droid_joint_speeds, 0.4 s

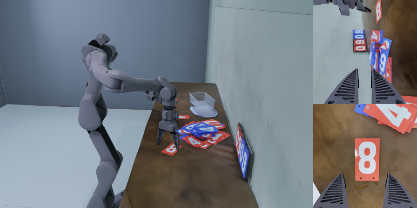R joints 4 -67 -89 -111 17 -68 60, 459 -328 39, 0 0 -100, 90 -44 0, 119. L joints 104 39 -2 -126 58 -16 -8, 481 95 145, 78 -59 -21, -17 13 -98, 37. Camera 535 -1768 830, -9 93 -34, 99 10 0

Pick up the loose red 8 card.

[0.04, 0.00, -0.04, 0.00, 0.03, 0.00, -0.02, 0.01, 0.00, 0.00, 0.00, 0.00, 0.01, 0.00, 0.00, 0.70]
